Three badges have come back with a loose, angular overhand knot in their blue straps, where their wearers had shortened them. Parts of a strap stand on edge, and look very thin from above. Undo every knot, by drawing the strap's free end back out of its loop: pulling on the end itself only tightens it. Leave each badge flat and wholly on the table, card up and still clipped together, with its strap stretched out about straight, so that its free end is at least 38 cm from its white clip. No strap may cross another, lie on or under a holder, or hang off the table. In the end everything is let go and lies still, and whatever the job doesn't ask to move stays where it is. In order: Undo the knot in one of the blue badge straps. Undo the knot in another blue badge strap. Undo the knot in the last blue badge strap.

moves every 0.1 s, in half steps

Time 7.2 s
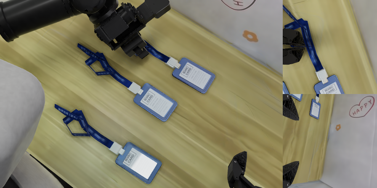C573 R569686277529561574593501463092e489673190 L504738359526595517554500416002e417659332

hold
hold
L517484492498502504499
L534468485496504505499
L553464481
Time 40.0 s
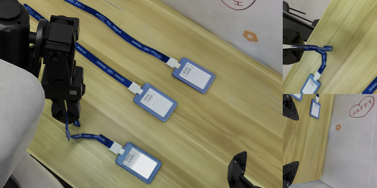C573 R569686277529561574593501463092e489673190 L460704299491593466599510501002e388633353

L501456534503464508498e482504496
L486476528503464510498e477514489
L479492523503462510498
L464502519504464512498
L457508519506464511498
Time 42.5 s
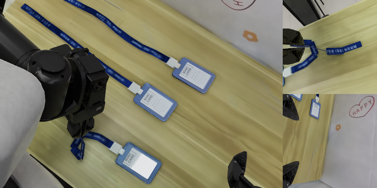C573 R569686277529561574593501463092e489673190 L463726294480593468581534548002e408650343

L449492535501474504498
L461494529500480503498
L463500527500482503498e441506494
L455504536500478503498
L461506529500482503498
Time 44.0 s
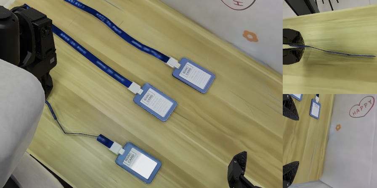C573 R569686277529561574593501463092e489673190 L435734321488591459556540572002e369647338

L491508524500496500498
L494506519
L496506515
L496506515499498498499e493508490
L495506514e492510489
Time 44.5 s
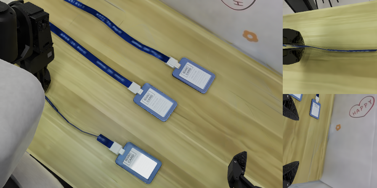C573 R569686277529561574593501463092e489673190 L433736325489590459556540573002e367647337

L495506514
L500502510500498500498
L500500507
L502500503
L504500502
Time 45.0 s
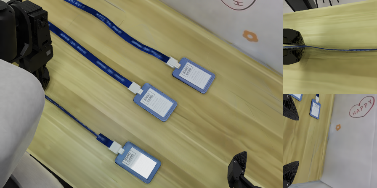C573 R569686277529561574593501463092e489673190 L432737326489590458555540573002e366648336

L504500502
L504500502
hold
hold
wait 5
L500496503500500500514
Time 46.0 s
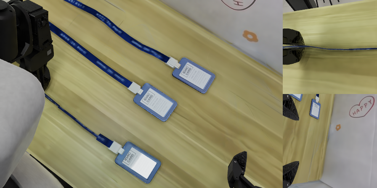C573 R569686277529561574593501463092e489673190 L433737327490590458555540573003e366647336

L500494503500500500512
L502454506506500495517
L504416509514500489510
L514406519520502483526
L519414526522502483522
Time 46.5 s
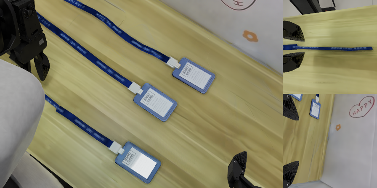C573 R569686277529561574593501463092e489673190 L435721330497595468557528577030e361641338

L525424537522500483535
L533430545526500481525
L528452541521500485535
L521472529513502490525
L514486522508502494516
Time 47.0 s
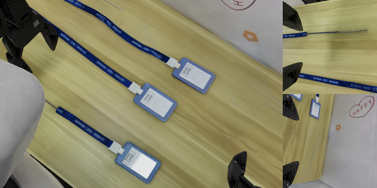C573 R569686277529561574593501463092e489673190 L441709339509598484559508580077e359636339

L510488517506502495505
L507490512506500498500
L508490511506500498500e500506497
L508492507505502496500
L508494504
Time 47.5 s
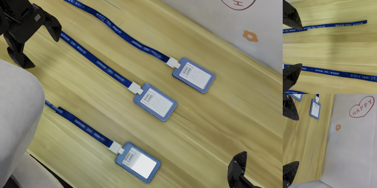C573 R569686277529561574593501463092e489673190 L443707342512599489559502580080e359636339

L506494508503500498500
L506496508
L502498503
hold
hold
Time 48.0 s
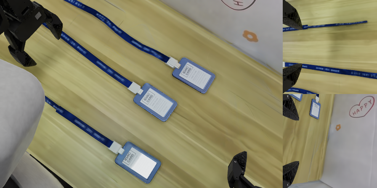C573 R569686277529561574593501463092e489673190 L444706343513599490559500581080e359636339

hold
hold
hold
hold
hold
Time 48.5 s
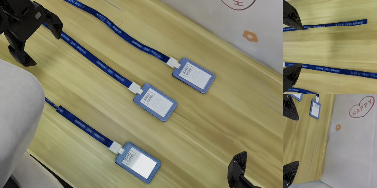C573 R569686277529561574593501463092e489673190 L444706343513599490559500581080e359636339

hold
hold
hold
hold
hold
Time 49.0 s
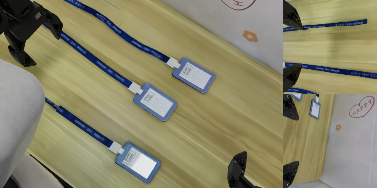C573 R569686277529561574593501463092e489673190 L444706343513599490559500580080e359636339

hold
hold
hold
hold
hold
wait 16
done
